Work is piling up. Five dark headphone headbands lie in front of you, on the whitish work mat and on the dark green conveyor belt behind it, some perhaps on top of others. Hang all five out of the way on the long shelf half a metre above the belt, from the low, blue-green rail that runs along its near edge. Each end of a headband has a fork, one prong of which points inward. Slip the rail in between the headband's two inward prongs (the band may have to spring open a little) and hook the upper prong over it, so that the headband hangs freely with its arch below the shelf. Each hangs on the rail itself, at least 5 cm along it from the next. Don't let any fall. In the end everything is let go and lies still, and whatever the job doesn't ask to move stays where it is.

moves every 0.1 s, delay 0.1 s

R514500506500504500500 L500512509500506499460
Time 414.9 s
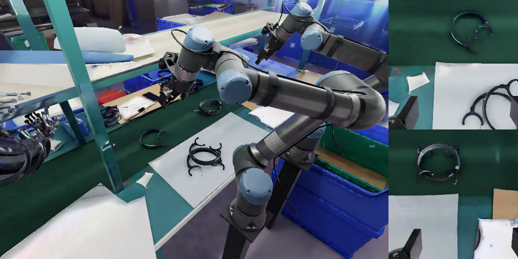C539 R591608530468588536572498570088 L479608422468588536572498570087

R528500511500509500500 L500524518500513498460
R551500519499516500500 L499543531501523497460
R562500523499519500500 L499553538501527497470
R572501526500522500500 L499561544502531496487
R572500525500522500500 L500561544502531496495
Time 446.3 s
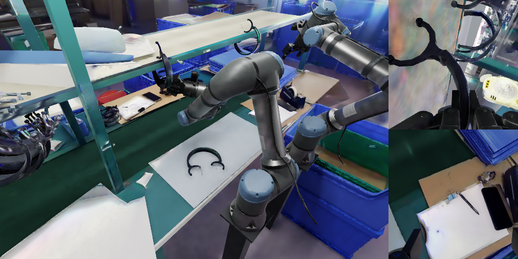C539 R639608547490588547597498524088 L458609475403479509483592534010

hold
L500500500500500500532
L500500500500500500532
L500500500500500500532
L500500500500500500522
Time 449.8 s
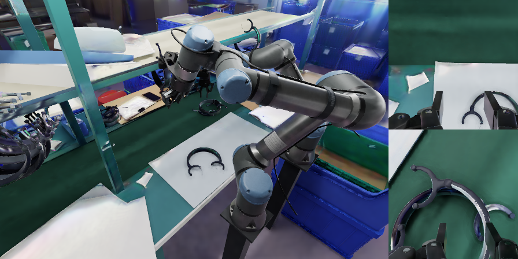C539 R517686571500590456403510521041 L479608422468588536571497570042

R478483519493477505500
R483485511496479504500
R485489504497480502500
R492501496499487500500
R497510492499494500500
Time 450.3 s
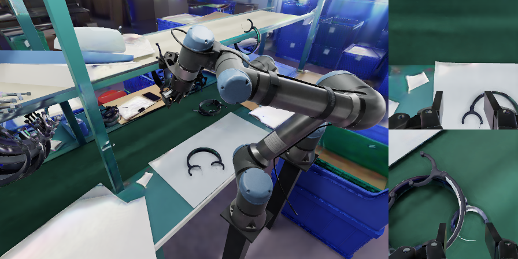C539 R509679577510586450401505489041 L479608422468588536571497570042

R502511493
R500502498
hold
hold
hold
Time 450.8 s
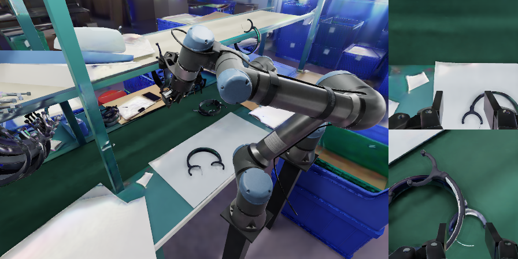C539 R509682575513586450401505484041 L479608422468588536571498570042

hold
R501507496501500501500
R502514491502499502500
R504526483503499503500
R505532479504499504500
R506534479503500503500
R504529482
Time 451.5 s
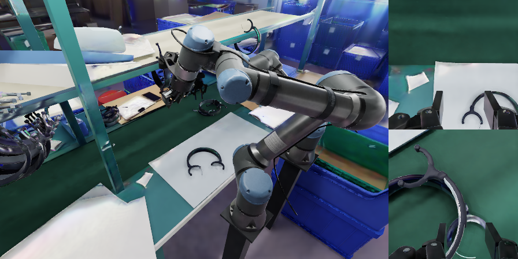C539 R510692569510588453402502483041 L479608422468588536571498570042

R502523487
R501519488
R501515491
R501513491
R501508495500500500460
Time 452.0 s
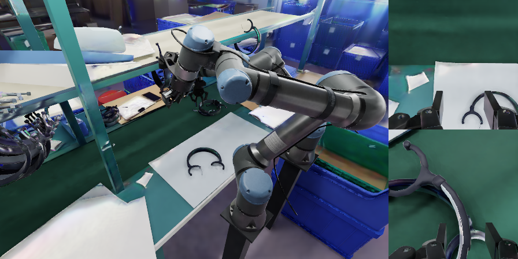C539 R511702564509588454401501483041 L479608422468588536571498570042

R500502497500500500460
R500499500500500500460
R500499500500500500475
R499500500500500500489
R499500500500500500490
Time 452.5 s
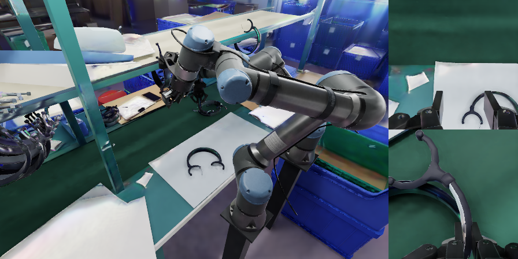C539 R511704563509588454401501483011 L479608422468588536571498570042

R500496500500500500490
R501493499
R500480499
R499469500
R499462500
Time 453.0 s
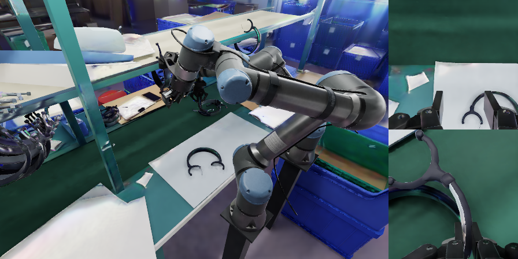C539 R512700562509588453401501483011 L479608422468588536571498570042

R500463500
R500476500
R499489500
hold
hold
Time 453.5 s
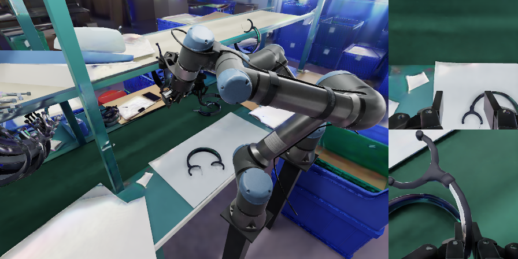C539 R511689562509588454401501483011 L479608422468588536571498570042

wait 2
R502499490502495504490
R505498480504490508490
R510494462508482515490
R512490452510478519490
R516485440512472524490
R516482437513470527490
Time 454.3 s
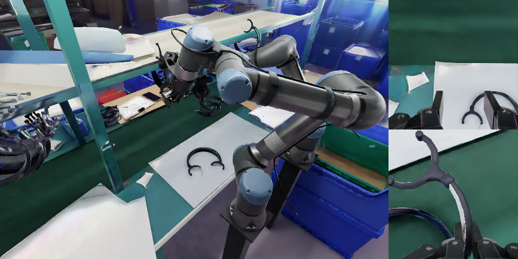C539 R514686548501593464409486461011 L479608422468588536571498570042

R518480432514468530490
R517479430514468533490
R517473430514468533490
R517469432514469532490
R515459436515471528490
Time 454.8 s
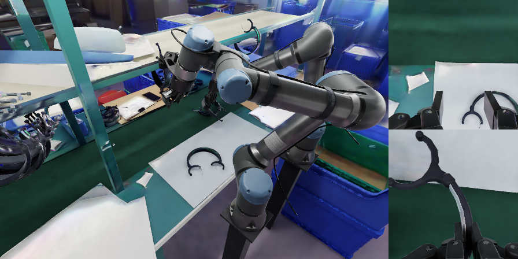C539 R522676518469592477453464419011 L479608422468588536571498570042

R515453440515473526490
R514447444516475524490
R514446447516476523490
R513443448517476523490
R513443449517477523490
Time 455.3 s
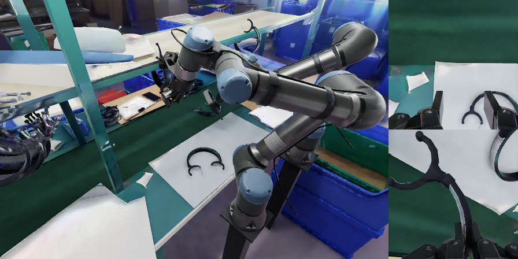C539 R528654491443580480503478403011 L479608422468588536571498570042

R513442449517477523490
R513442450517478523490
R512441451517478523490
R512440450517478524490
R510439451517478524490
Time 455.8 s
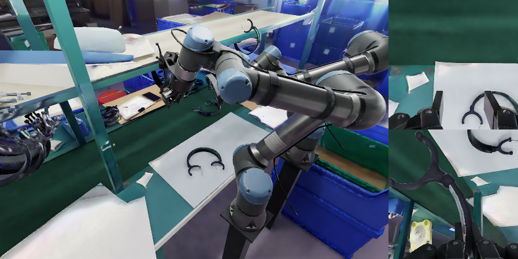C539 R534627468425561475540512409011 L479608422468588536571498570042

R509439452518478525490
R503437455519478526490
R499434458519479527490
R478438479517483523490
R461445498515488519490
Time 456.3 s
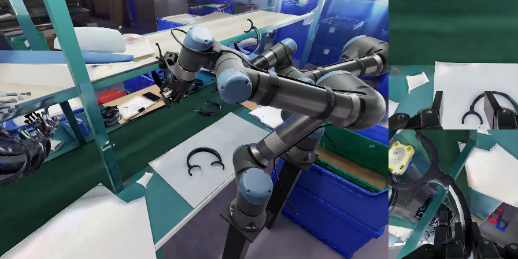C539 R535599448416538461554554436011 L479608422468588536571498570042

R449468520508494510490
R454486527503497504490
R466500529
R475500523
R488500512
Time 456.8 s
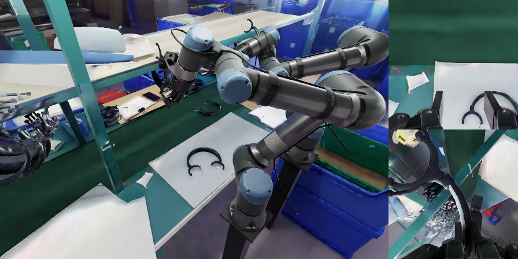C539 R517587456415531457552566446011 L479608422468588536571498570042

R494500505
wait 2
R499501501
R499501502
R498501503
R498501503
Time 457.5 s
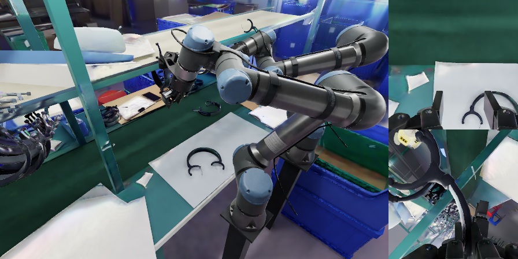C539 R515588458415531457552566446011 L479608422468588536571498570042

R498501502
R498501502
R498501502
R498501502
R499501502
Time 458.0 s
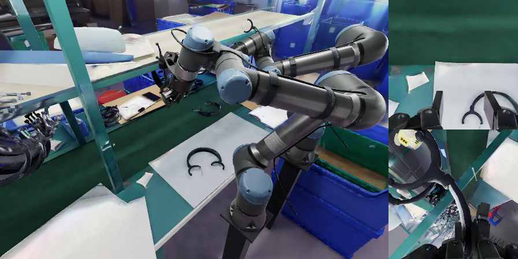C539 R514588459415531457552566446011 L479608422468588536571498570042

R499500502
R498500502
R498500502
R498501502
R498501502500501500490
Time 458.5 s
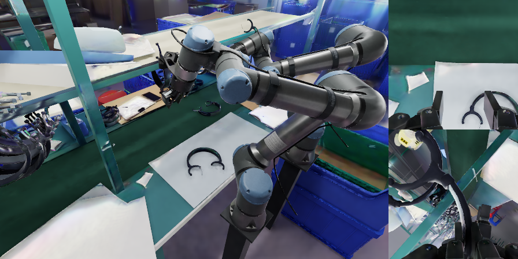C539 R513589460415531457552566446011 L479608422468588536571498570042

R498501502
R498501502
R498501502
R498500502
R498500503
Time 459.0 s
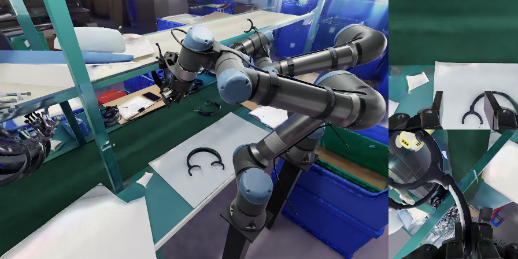C539 R512589460415531458551566445011 L479608422468588536571498570042

R498500502
R498500502
R498500502501500500490
R498500502
R498501502
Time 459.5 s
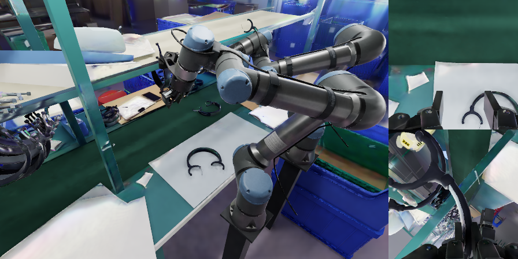C539 R511589461415531458551567446011 L479608422468588536571498570042

R498500502
R499501502
R499502502
R499503502
R499503501
